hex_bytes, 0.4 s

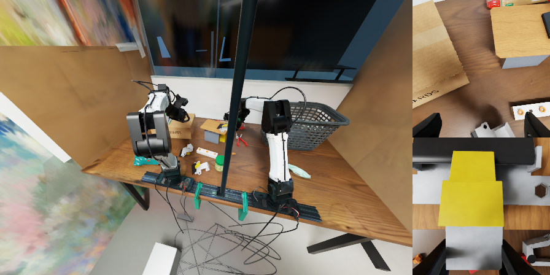R 180 497 694, -34 92 17, 44 0 90, 41. L -140 363 638, 37 71 59, 85 0 -53, 70. Camera 621, 0 63 78, 100 0 0

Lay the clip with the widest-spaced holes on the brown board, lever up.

8017FA8078008008005208008008008008008005C1
